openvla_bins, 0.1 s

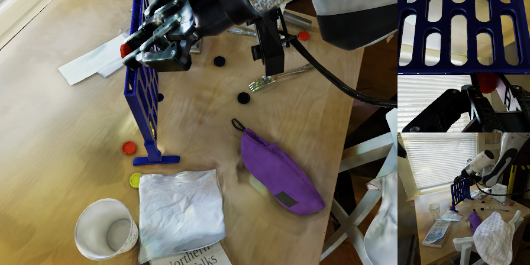R -90 -112 359, -81 30 50, 5 89 -44, 29. Camera 531, 0 -45 -89

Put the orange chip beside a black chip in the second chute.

128 128 128 128 128 128 13
